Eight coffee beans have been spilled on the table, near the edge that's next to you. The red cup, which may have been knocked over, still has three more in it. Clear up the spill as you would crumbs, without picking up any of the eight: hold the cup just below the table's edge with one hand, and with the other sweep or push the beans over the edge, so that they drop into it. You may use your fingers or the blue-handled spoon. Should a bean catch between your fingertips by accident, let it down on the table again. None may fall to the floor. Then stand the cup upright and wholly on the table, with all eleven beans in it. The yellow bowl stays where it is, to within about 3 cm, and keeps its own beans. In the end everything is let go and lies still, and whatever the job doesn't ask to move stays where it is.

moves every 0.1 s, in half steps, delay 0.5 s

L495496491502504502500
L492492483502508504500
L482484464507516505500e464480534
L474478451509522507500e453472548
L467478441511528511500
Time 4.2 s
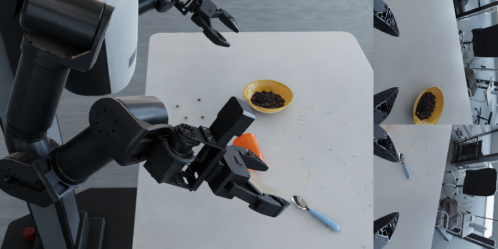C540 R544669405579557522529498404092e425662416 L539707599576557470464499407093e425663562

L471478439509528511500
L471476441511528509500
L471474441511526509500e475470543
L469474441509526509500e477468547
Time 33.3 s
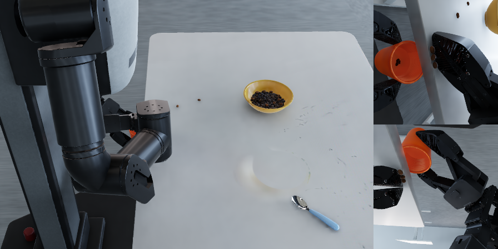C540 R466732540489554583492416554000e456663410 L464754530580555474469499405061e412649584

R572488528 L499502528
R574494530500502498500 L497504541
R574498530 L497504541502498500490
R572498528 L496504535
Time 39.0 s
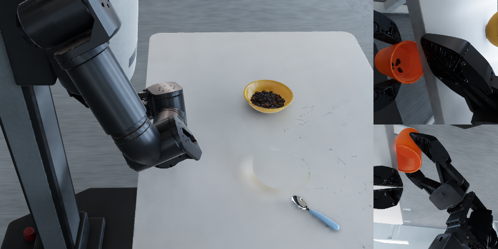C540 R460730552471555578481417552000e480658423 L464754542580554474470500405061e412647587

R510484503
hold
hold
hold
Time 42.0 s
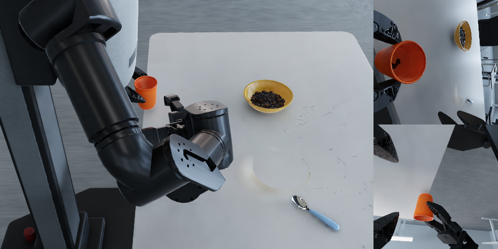C540 R485712506471554579482416551092e483638385 L472719543580554474470500405061e419621611

R506498495 L520508498
R506498495 L522508499
R506498495 L518508500
R504498496 L516506500
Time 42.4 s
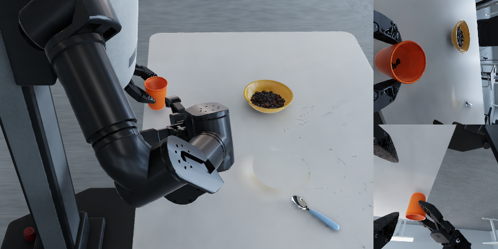C540 R485712505471555579482416552092e483638384 L477720543580555474470500405061e420621612

R504498498 L512504501
L510504499
L508508499
L508510499
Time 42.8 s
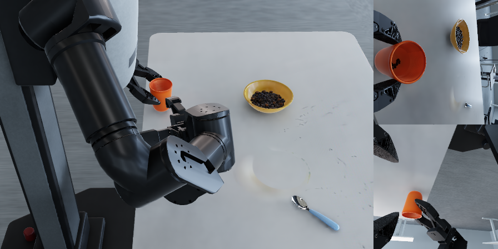C540 R485712504471555579482416552092e482637384 L481722542580555474469499405061e421622611

L506508499
L506502499
hold
hold
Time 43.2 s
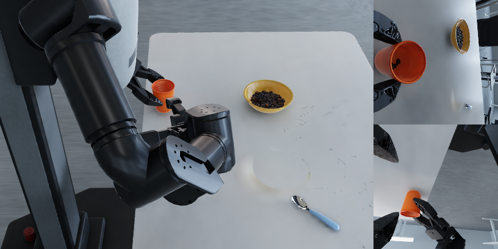C540 R485712503471555579482416552092e482637384 L482723543580555474469500405061e421623611

hold
hold
hold
L500502502500500500532
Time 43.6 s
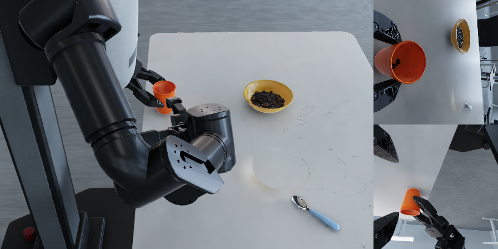C540 R486712503472554579482416551092e482637384 L483724542580554474469499405061e420624610

L500502502500500500532
L500500500500500500529
L502496496500500500514
L502496496
L502498498
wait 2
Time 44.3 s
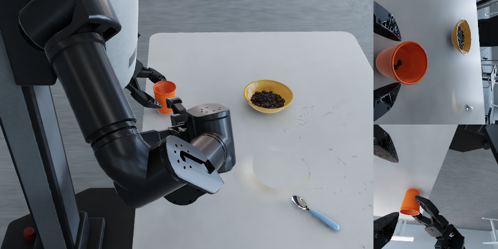C540 R486712503472554579482416551092e482637384 L483725543580555474469500405083e420624610

L500490500
L500478500
L498458498
L496442498500500504500
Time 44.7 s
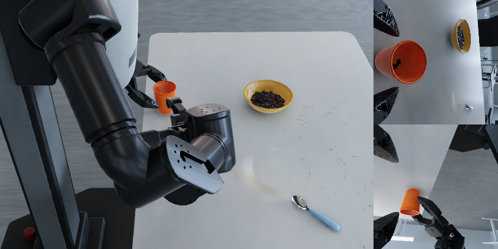C540 R486712503472554579482416551092e482637384 L483724542580554474470500405092e421624611

L496436496504502516500
L496438496507502525500
L497434492508502531500
L495438491508502533500
L499450490507504525500
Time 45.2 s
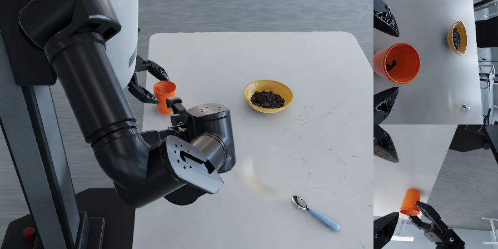C540 R486712503472554579482416551092e482637384 L484717543580555475470500405092e426618614

L501462492504502516500
L502480496503502508500
L502494496
hold
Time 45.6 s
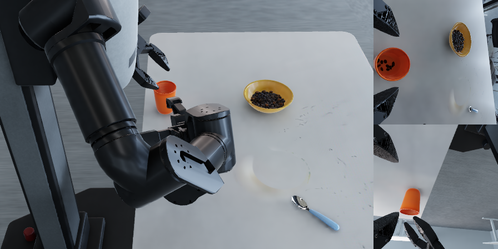C540 R486712503472554579482416551092e482637384 L482706544566573480471500404092e440605620

hold
hold
hold
hold
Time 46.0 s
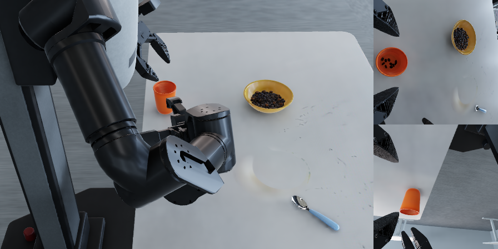C540 R486712503472554579482416551092e482637384 L483701543560578481469500405092e450597621

hold
hold
hold
hold
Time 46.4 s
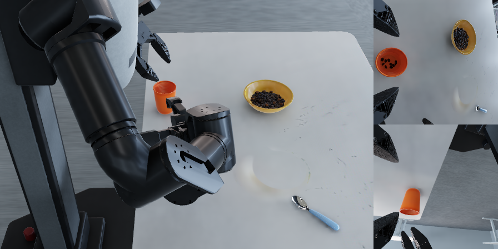C540 R486712503472554579482416551092e482637384 L483701543560578481469500405092e450597621

hold
hold
hold
hold
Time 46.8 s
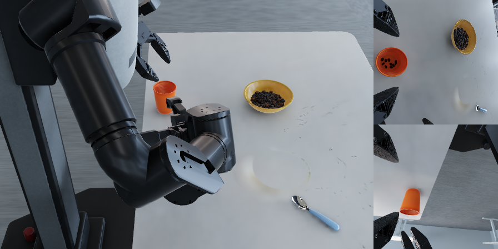C540 R486712503472554579482416551092e482637384 L483701543560578481469500405092e450597621

hold
hold
hold
hold
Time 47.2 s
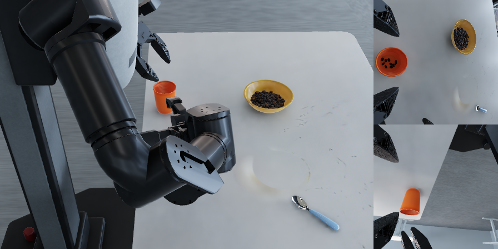C540 R486712503472554579482416551092e482637384 L483701543560578481469500405092e450597621

done
